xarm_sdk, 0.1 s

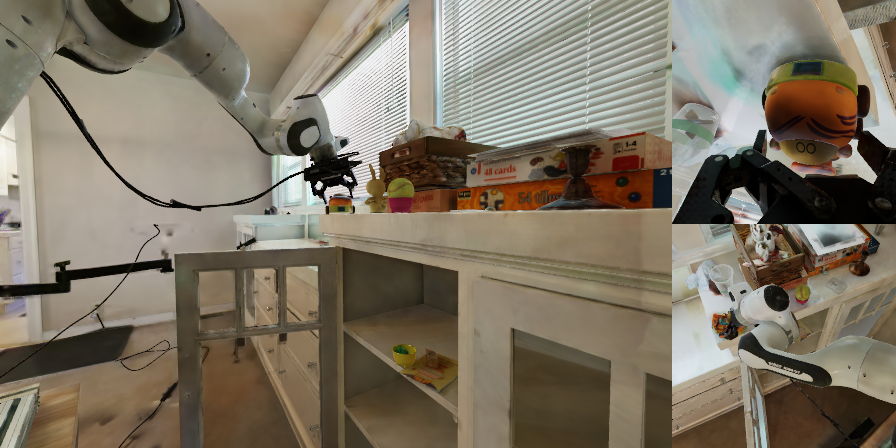R 790 222 434, 57 27 -78, -62 76 -19, 88. Camera 176 -477 388, 65 76 -4, 76 -65 -2
arm.set_servo_cartesian([790.2, 222.1, 433.6, -166.3, 37.0, -132.3])
arm.set_gripper_position(850)

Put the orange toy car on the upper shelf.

arm.set_servo_cartesian([799.0, 224.7, 423.5, -165.5, 38.4, -131.7])
arm.set_gripper_position(846)
